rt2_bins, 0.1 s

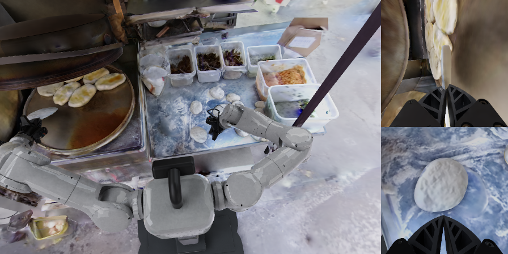R 421 -193 50, 17 39 -91, 92 -39 0, 0. L 488 645 262, 91 4 -41, -41 -2 -91, 4. Camera -176 -39 1180, 50 -3 -87, -11 -99 -3

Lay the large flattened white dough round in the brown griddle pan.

0 128 128 128 128 128 128 255 128 128 123 128 128 128 255
